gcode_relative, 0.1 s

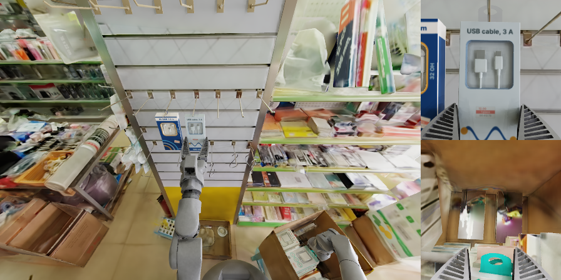R 432 -438 777, 5 -23 -97, -93 -36 4, 57. L 687 257 1463, 99 1 12, 1 -100 -1, 81. Camera 196 177 1901, 75 3 -66, 2 -100 -1

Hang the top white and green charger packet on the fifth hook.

T1 G91 G1 X0.0 Y0.0 Z0.0 A0.0 B0.0 C0.0 S49.2
T2 G91 G1 X-0.4 Y0.8 Z-0.4 A0.0 B0.0 C0.0 S78.4
